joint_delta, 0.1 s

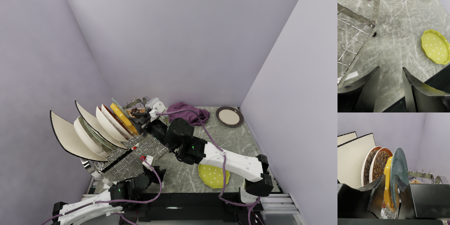R joints 72 106 114 9 16 -6, 212 213 514, 53 80 28, 83 -56 2, 21. L joints -70 17 13 -18 -34 -33, 146 136 144, 80 -52 -31, -42 -84 33, 44. Camera -101 72 880, 67 2 -74, 0 -100 -3

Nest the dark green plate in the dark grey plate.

R492528508522487503501 L500500500500500500499
